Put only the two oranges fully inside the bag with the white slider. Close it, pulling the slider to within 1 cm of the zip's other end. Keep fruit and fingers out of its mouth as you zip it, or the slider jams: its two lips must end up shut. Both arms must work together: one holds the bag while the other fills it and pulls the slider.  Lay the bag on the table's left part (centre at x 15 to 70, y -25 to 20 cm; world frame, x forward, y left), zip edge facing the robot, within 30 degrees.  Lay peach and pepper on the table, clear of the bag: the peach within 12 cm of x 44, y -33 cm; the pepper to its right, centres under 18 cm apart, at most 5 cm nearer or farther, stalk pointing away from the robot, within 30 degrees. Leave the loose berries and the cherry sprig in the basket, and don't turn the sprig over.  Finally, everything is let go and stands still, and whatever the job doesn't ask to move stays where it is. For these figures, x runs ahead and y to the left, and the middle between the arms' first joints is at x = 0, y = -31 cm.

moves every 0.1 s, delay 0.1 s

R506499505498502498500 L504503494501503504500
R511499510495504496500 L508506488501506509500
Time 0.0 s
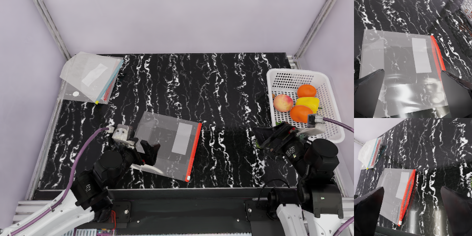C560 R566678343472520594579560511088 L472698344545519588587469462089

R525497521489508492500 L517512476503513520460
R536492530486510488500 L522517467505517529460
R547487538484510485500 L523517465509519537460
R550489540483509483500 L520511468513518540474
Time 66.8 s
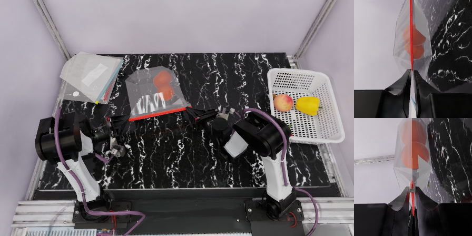C560 R508720391462510592499599489019 L451717379591509541496599487017

R503502492 L497499488500504496500
R504495482498495500500 L490493480502504494500
R508485478499495500500 L484490474503503493500
R513467480499497500500 L485478466507502495500
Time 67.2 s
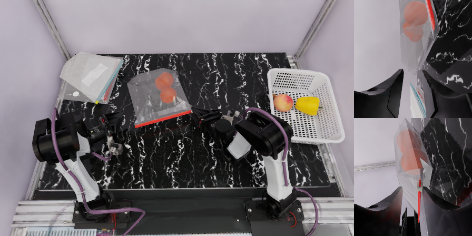C560 R513722389466513593501599487030 L444718381586511550495599486030

R515456484498498498500 L490465461512503497500
R520455490495500495540 L498453460516503501500
R525462494491502492540 L501450461518503504500
R534481498485504488540 L506460465515504504500
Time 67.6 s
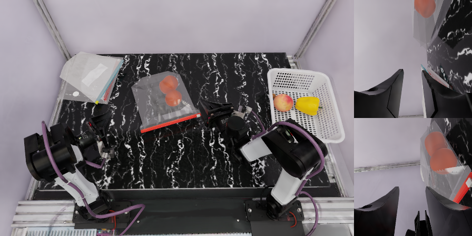C560 R521700386470505595497600494055 L434709375579508561492600497030

R539497500479506485520 L509471471512506503500
R543505505475508484515 L514488478505509499500
R545504507473509485506 L516500482500510497500
R548508507470510485500 L518504484498511496500
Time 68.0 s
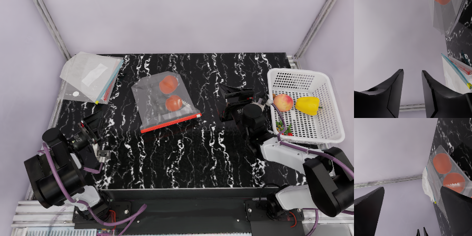C560 R537689389484514598502599486087 L431698370575505566484598510030

R551514506466510486500 L518504484498511496500
R552520505462510487500 L518504484498511496500
R553523503459511488500 L517503485499511495500
R553527501456510490500 L516503487499510496500
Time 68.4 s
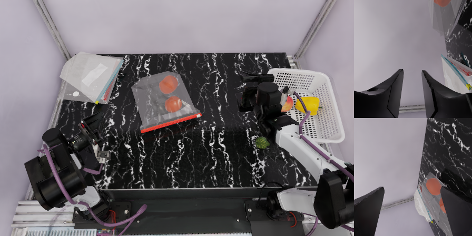C560 R557683396505534594507594465087 L432698369576505565484598510030

R553533499453510492500 L513502489499509496500
R554538495451510494500 L509500493500506497500
R552538492450510497500 L505499496500504498500
R548538489450509500500 L503500498
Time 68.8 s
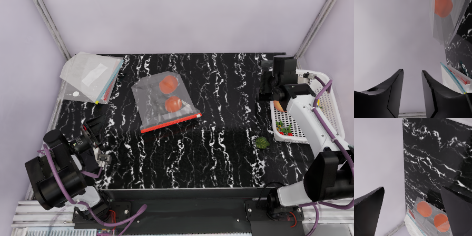C560 R578685403524561575505577436087 L435699367580503560488599511030

R545537486451509502500
R541538483454507504500
R537536480456507505500
R531535477461506506500
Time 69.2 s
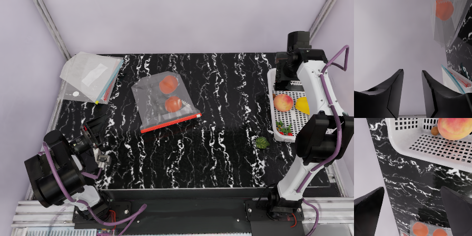C560 R596691408534582545495550413087 L436699366581503558489599511030

R526532477465505507500
R516537473468503508500
R510539474471503508500
R500546472473501508500
